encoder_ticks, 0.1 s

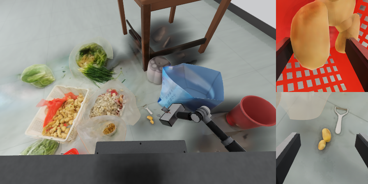R joints 104 -67 -125 -93 37 55 -18, 469 -147 286, 42 45 -79, 74 -67 1, 50. L joints -46 -105 75 -91 -2 21 -114, 163 505 61, 40 14 -91, 60 71 37, 46. Torso joints 172. Base. Camera 145 -3 1092, 53 1 -85, -1 -100 -3
3231,1282,631,994,2471,2676,1838,50,1524,854,2900,1011,2022,2281,749,46,172,0,0,2048

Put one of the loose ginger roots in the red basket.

3231,1282,631,994,2471,2676,1838,50,1530,854,2901,1001,2023,2287,749,46,172,0,0,2048
